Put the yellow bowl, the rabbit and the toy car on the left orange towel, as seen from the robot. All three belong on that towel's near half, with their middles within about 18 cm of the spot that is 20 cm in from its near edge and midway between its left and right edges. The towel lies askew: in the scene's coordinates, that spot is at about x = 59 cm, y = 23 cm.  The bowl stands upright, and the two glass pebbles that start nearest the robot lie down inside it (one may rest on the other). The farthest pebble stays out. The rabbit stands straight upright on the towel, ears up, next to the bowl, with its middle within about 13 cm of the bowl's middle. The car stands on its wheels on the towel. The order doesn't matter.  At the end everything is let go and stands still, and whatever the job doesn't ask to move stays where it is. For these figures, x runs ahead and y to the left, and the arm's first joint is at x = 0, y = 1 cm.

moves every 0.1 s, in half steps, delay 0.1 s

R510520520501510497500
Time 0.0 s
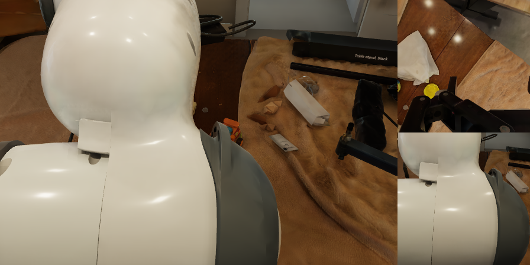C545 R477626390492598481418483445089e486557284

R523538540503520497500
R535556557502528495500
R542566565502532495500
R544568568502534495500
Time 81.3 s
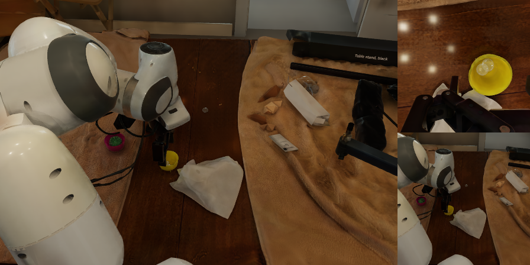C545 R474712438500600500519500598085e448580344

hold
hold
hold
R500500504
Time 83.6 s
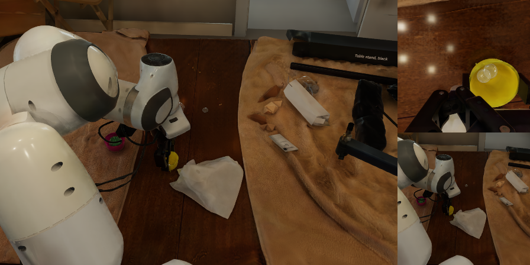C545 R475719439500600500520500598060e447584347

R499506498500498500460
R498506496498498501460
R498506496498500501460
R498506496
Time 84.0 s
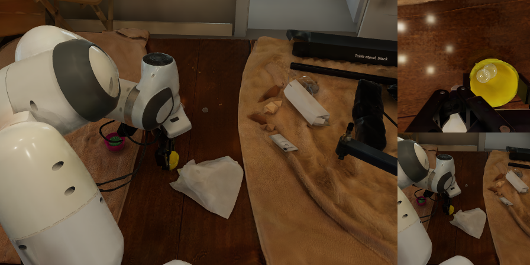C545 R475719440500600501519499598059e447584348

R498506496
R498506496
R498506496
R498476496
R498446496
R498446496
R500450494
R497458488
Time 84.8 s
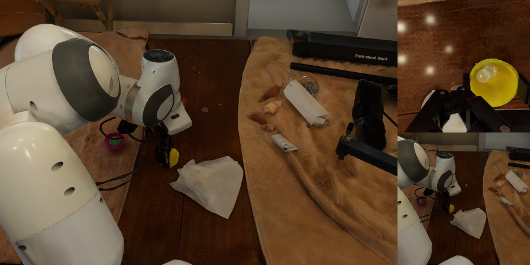C545 R475717441500600501519499598059e447584347

R498466484
R499470483
R499472483
R498474486
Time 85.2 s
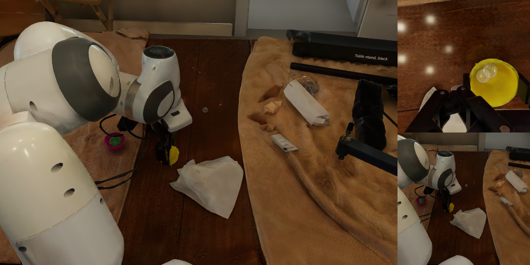C545 R475715441500600500518500598059e448583347

R496482486
R499492487
R500500489
R502504495
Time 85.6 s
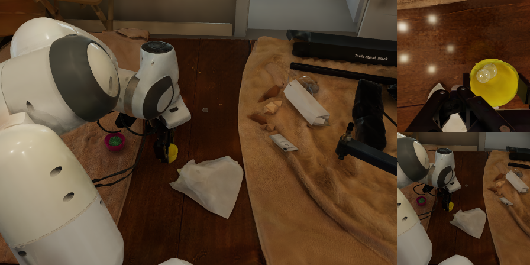C545 R475712439500600500519500598059e448581345

hold
R502502504
R500502506
R500500506
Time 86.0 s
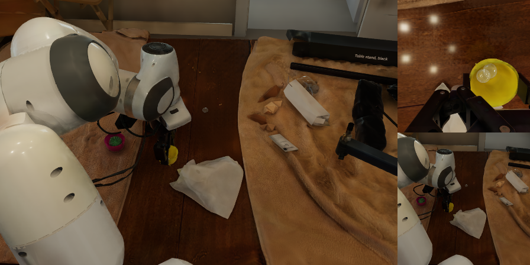C545 R475712438499600499520501598059e448580344

R500500506
R500500506
R500500506
R500502506
R500502504
R502502504
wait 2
R474488500499494498490
R446476496499490498490
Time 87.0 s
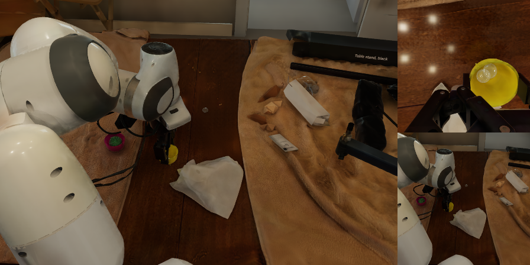C545 R475712439500600500519500598059e448580344

R429466495500488500490
R413466489500486500490
R410472486499482503490
R407478480499480503490
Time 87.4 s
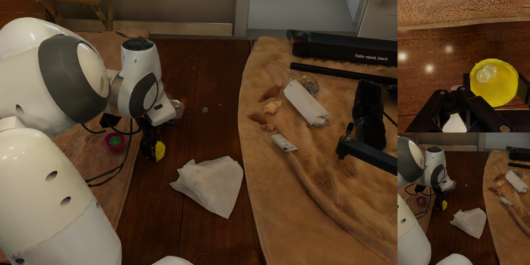C545 R464709440501600501513499599059e445579341

R438486480497486503490
R435486479497486503490
R431484479497484503490
R415482479497480503490
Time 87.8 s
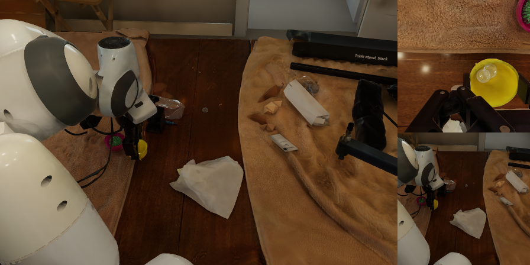C545 R453707439502600502504498600059e442578338

R431484481497486503490
R427484485495484504490
R424484488494484502490
R412484491494480502490
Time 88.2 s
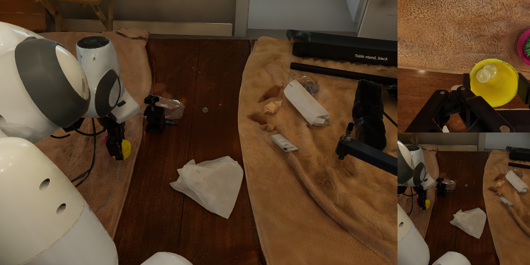C545 R442705437502600502496498600059e441577335

R432486492494486502490
R428492498496484502490
R426498500496482502490
R415504505494480500490
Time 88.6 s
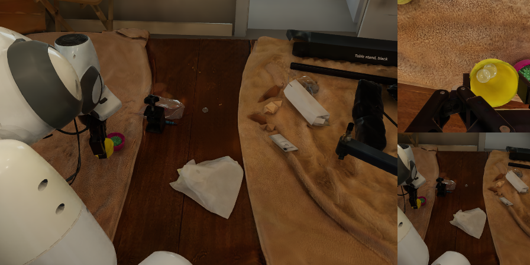C545 R430704437501600502487498599059e439577334

R437506505494484500490
R433514511495482498490
R430518514495482498490
R416520518495478498490
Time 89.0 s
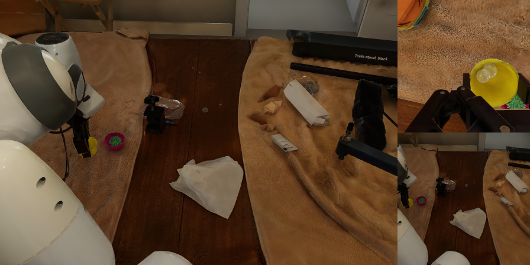C545 R419703438500600502480498598059e436579334

R437518515495482498490
R434520519495484498490
R432520520495486498490
R420520522496486500490
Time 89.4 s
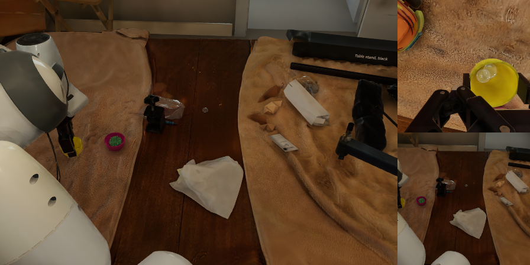C545 R408705440500600502473498596059e432583336

R436518518496490500490
R446532516496494500490
R458540513495498498490
R463546511494500500490
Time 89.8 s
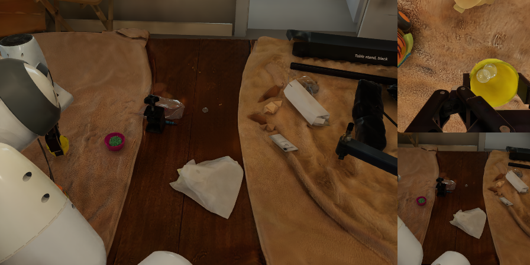C545 R398707442500600503468498595059e429588338

R465546510494500500490
R470540510494500502490
R473534509493502503490
R478526509493502505490
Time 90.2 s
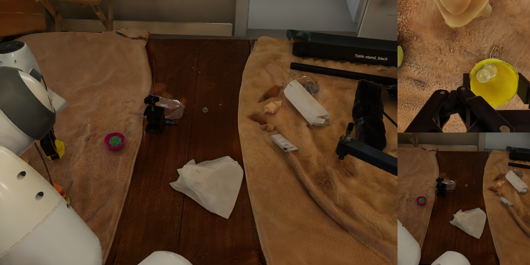C545 R394712443502600503467498594059e426593339

R485526506493502505490
R488526503493502505490
R492528501493502505490
R491530499493502505490
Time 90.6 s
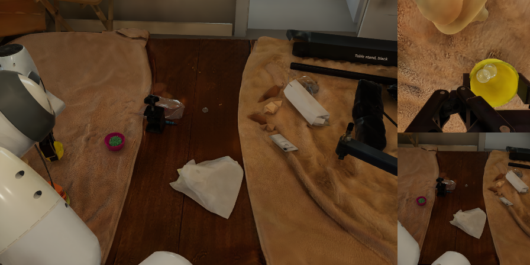C545 R393714444503600503467498594059e425595341

R492524501493502505490
R492520501493502505490
R492514501496502506490
R492512501496502506490
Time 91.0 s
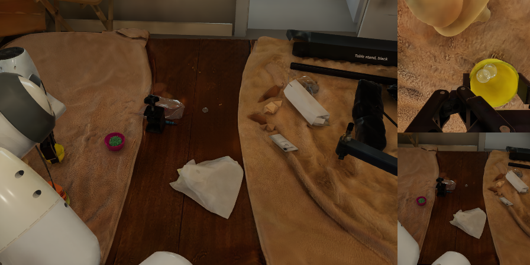C545 R393716444503600502467499594059e425596341

R492510501496500506490
R492510501496500506490
R494510500495500504490
R496508502
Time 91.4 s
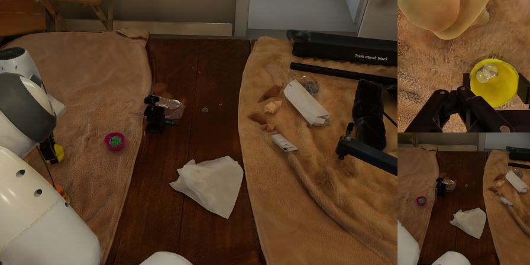C545 R392717444501600502468499595059e425597342

R498504501
hold
hold
hold
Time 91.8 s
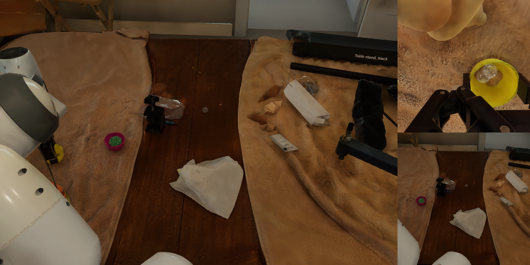C545 R392718444501600500468500595059e425598343

hold
hold
hold
R501500497500500500530
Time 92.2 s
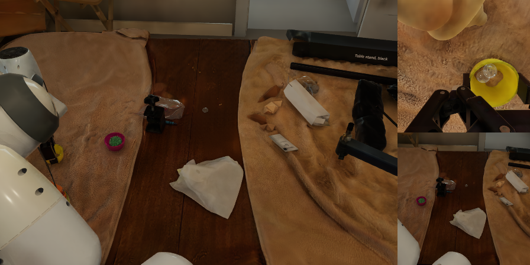C545 R392718444501600500468500595059e425598343

R501500497500500500530
R501500497500500500530
R501500497500500500522
R502498499500500500512
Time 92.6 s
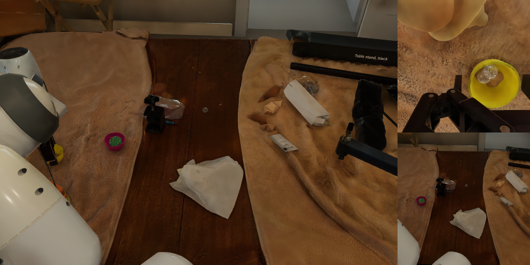C545 R392718444500600500467500595082e425598343

hold
hold
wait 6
R503454501
R504412500
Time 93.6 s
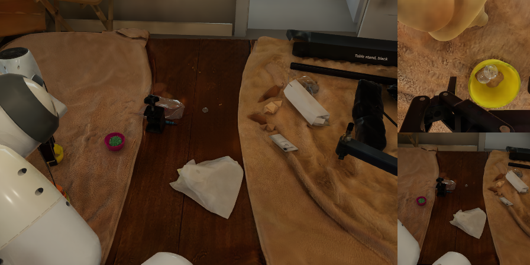C545 R392718444500600500467500595089e425597343

R515372509
R523350514
R523386508
R516434502
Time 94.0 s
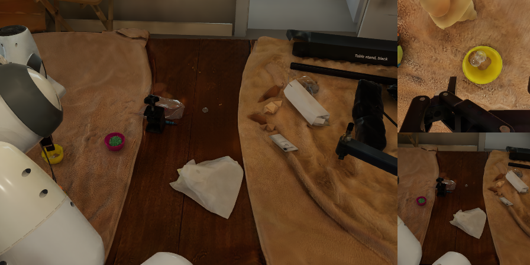C545 R393702447498600500468500595089e428592341

R509478496
R508504494501500493500
R508508494501500493500
R507508495501500493500
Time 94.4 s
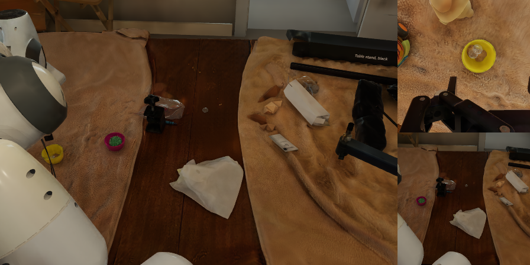C545 R394696447498600499468500595089e431588340

R503506497502500495500
hold
hold
R502500504
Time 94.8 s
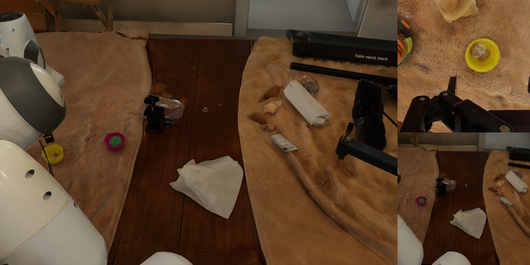C545 R394697446500600499466501594089e430588339

R502500506
R502500506
R502500504
hold
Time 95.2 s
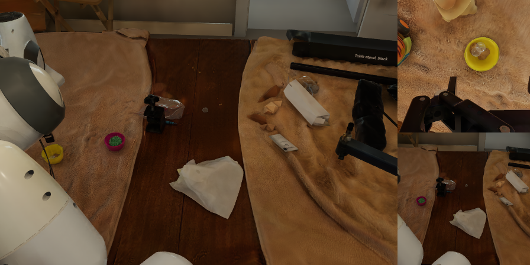C545 R395696446500600500467500595089e430588339

hold
hold
hold
hold
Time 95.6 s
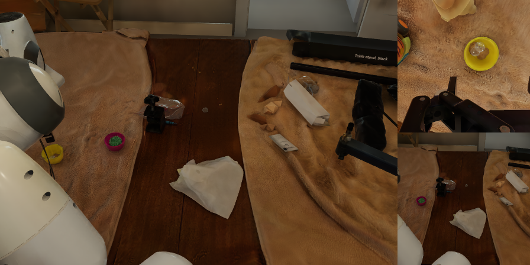C545 R395697446500600500468500595089e430588339

hold
hold
hold
hold
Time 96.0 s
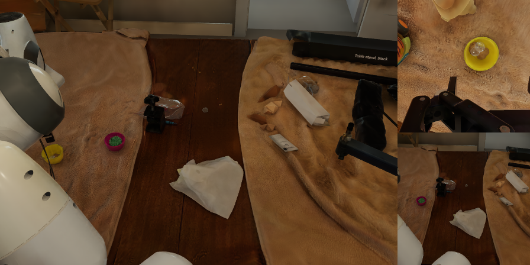C545 R395696446500600500468500595089e430588339

hold
hold
hold
hold
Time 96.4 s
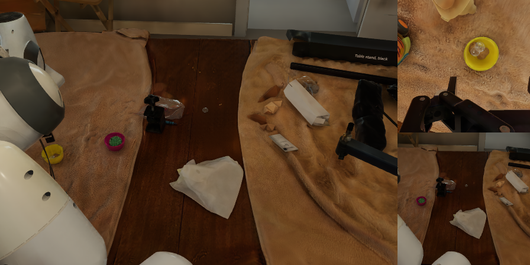C545 R395696446500600500468500595089e430588339

done
